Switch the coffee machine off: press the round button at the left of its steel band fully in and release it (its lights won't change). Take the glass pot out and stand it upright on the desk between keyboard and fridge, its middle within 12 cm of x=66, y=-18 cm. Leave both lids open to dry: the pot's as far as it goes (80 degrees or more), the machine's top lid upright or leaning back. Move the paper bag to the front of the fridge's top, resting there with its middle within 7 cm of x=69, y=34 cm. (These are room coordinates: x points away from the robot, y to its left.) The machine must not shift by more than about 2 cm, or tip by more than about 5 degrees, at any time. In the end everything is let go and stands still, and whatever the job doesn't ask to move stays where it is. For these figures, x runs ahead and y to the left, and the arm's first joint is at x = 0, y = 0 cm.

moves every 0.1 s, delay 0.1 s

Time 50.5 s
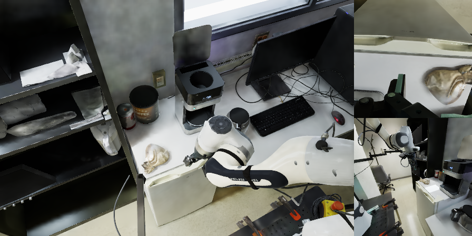C554 R521746373485598514414494449084e610630295

R585476546517484510500e536499455
R583480548517483511500
R579484548516483512500
R576487549515483512500
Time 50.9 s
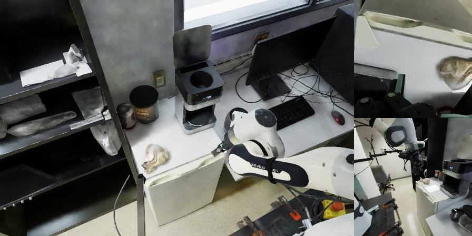C554 R545741385472594522425493434084e619630282

R572492552515485511500
R569497555515487510500
R564507560515491508500
R560517565515494506500
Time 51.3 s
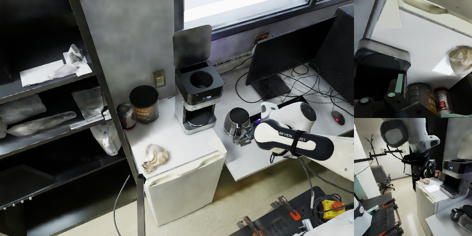C554 R567739398456586527438493422084e627629285

R552530571514499504500
R547540578512504501500
R541551582510509498500
R536560585509513496500
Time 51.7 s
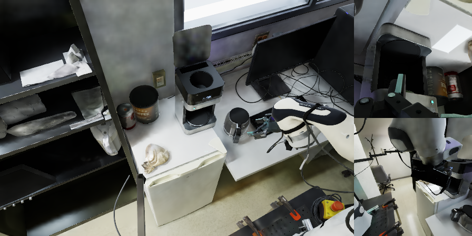C554 R582745414447577536441497420084e627630298

R530568584507516495500
R527573583505517494500
R527576582504518494500
R528576581504519494500
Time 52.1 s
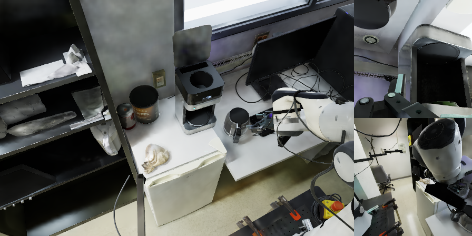C554 R587761433452573549430501429084e615636321

R530576581505520495500
R531575579505520496500
R528575573504518496500e461575565
R525575566503515496500e464578557
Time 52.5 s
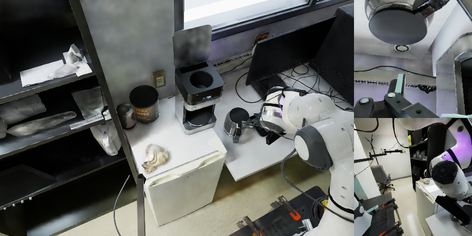C554 R592781452462570560417504444084e604651342

R519572553502510495500
R512570541501506495500
R510550528500504495500
R510530519500502495500
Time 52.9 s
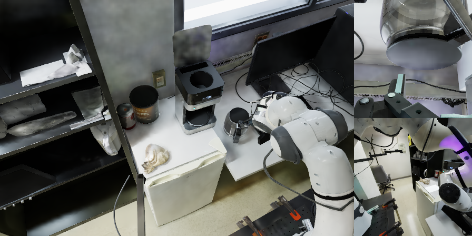C554 R594800465468569565413505452084e597668355

R512513514500502495500
R513503511501502496500
R514500508500503496500
R514502505500503496500
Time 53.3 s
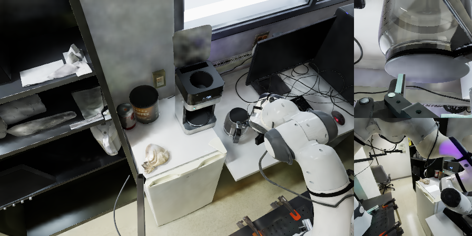C554 R593805468469569565413506452084e595674358

R512504503499502497500
R509505500499502497500
R505505499
R502503499
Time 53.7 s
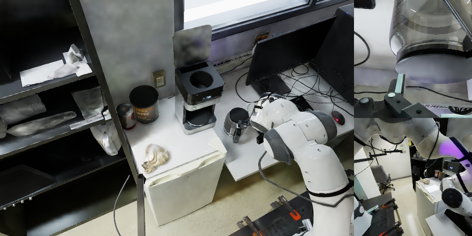C554 R596805469471570566412508453084e594675358

hold
hold
hold
hold
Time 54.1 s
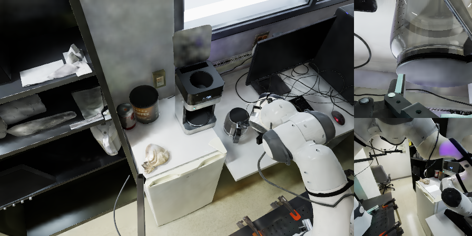C554 R596806469473570566412509453084e594676359

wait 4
R500504500
R500508500
R500508500
R500510501500498500500
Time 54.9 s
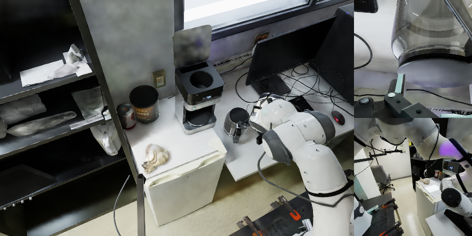C554 R597807469473570566412509454084e594676359

R499511502
R499511503
R499511503
R499512503
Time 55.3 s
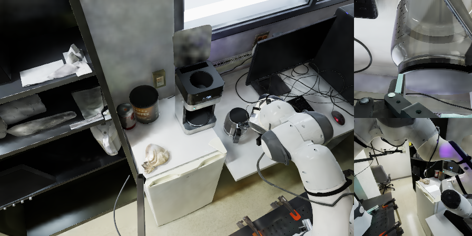C554 R597809468473571565412509454084e593678359

R499511504501498502500
R499510503501497502500
R499508503501498501500
R499507503
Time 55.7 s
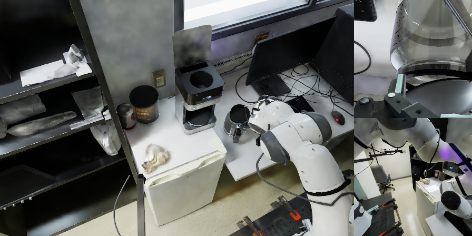C554 R597811468473571565412509454084e593679360

R499506503
R499506502
R499506502
R500505502
